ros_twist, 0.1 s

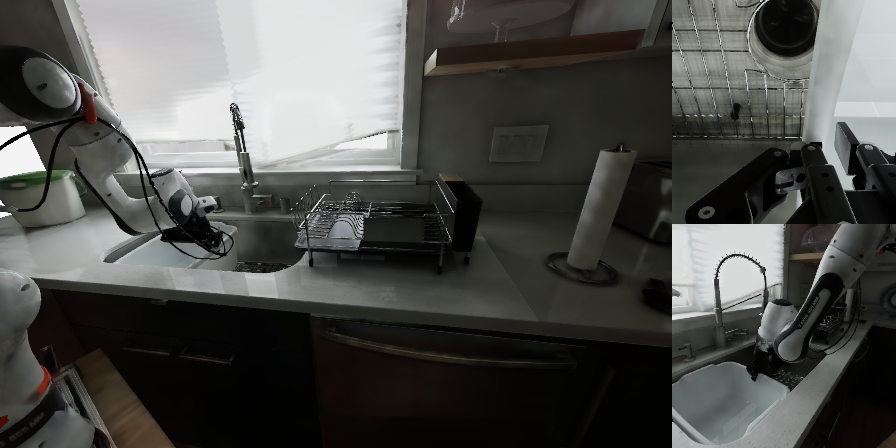R 532 320 -52, 33 14 -93, -42 91 -1, 19. Camera 103 -605 417, 72 57 -40, 60 -80 -5

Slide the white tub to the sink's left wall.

twist: {linear: {x: -0.026, y: 0.054, z: -0.011}, angular: {x: 0.00, y: 0.00, z: 0.00}}
gripper: {position: 0.000}
